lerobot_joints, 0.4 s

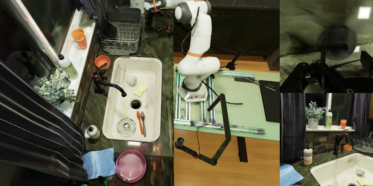R joints -75 35 19 -96 -4 131 -62, 372 -580 64, 13 4 -99, -7 100 3, 63. Camera 261 698 1221, 7 -45 -89, -99 -14 -1
{"j1.pos": -75.4, "j2.pos": 34.9, "j3.pos": 18.7, "j4.pos": -95.9, "j5.pos": -3.7, "j6.pos": 131.4, "j7.pos": -62.5, "grip.pos": 72}

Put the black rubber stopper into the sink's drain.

{"j1.pos": -75.2, "j2.pos": 36.7, "j3.pos": 18.3, "j4.pos": -97.3, "j5.pos": -4.7, "j6.pos": 135.8, "j7.pos": -62.1, "grip.pos": 71}
